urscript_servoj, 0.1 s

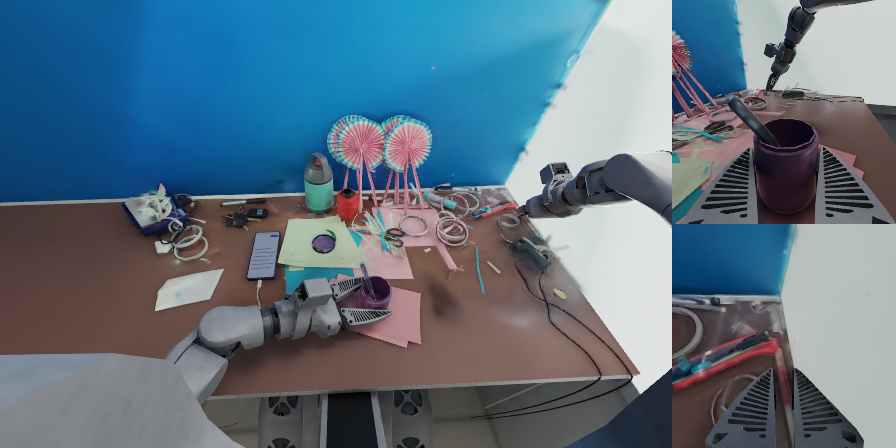R joints -48 -57 -19 -76 56 -55 -8, 478 -563 22, 54 -20 -82, -10 -98 17, 23. L joints 99 22 12 -110 -1 -2 -48, 188 -68 48, 36 -89 -29, -93 -37 0, 83. Base. Head 0 47. Camera -114 26 627, 68 0 -74, 0 -100 0
servoj([-0.8414, -0.9930, -0.3359, -1.3274, 0.9777, -0.9528, -0.1440]) # right
rq_move(205) # right
servoj([1.7326, 0.3862, 0.2036, -1.9285, -0.0116, -0.0333, -0.8397]) # left
rq_move(80) # left
set_base([0.000, 0.000, 0.0000])
set_head([-0.0001, 0.8284])

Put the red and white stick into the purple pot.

servoj([-0.8455, -0.9912, -0.3345, -1.3272, 0.9777, -0.9484, -0.1463]) # right
rq_move(204) # right
rq_move(165) # left
set_head([-0.0001, 0.8263])
